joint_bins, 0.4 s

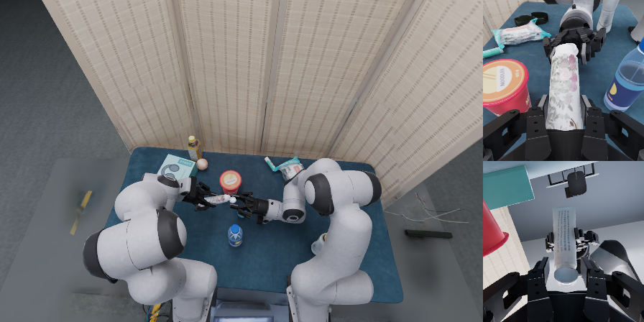R joints -3 29 15 -149 106 87 -31, 341 90 165, 10 98 19, -97 5 22, 40. L joints -6 -9 23 -158 -56 118 101, 344 184 163, 5 -80 -60, -100 -6 0, 38. Camera -101 44 1253, 52 2 -85, 4 -100 1

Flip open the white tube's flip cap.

119 126 123 124 114 126 127 165 128 129 128 128 127 128 128 1
